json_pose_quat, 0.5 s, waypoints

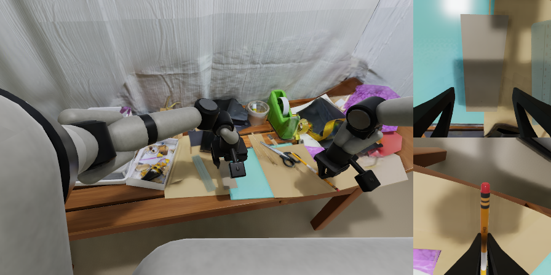R 414 -298 73, 0 1 -100, -47 88 0, 6. L 479 -12 43, 0 0 -100, -17 99 0, 59. Base. Camera 65 59 597, 70 0 -72, -1 -100 0
{"right": {"position": [0.414, -0.298, 0.073], "rotation": [0.003, -0.242, 0.970, 0.003], "gripper": 0.006}, "left": {"position": [0.479, -0.012, 0.043], "rotation": [0.002, -0.084, 0.997, 0.002], "gripper": 0.059}, "base": [0.000, 0.000, 0.000]}

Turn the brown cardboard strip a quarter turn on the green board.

{"right": {"position": [0.415, -0.298, 0.073], "rotation": [0.003, -0.243, 0.970, 0.003], "gripper": 0.000}, "left": {"position": [0.474, -0.013, 0.015], "rotation": [0.001, -0.075, 0.997, 0.003], "gripper": 0.060}, "base": [0.000, 0.000, -0.001]}
